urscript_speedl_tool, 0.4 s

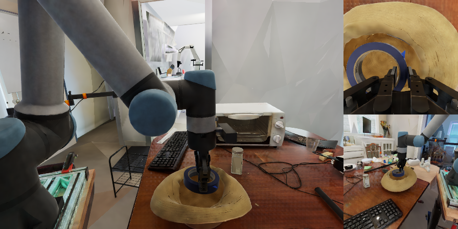R 69 320 413, 1 100 -7, -4 -7 -100, 19. Camera 455, -1 28 96, 100 5 0

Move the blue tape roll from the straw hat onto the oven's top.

speedl(in_tool([-0.001, 0.002, -0.038, 0.00, 0.00, 0.00]), a=5)
rq_move(254)
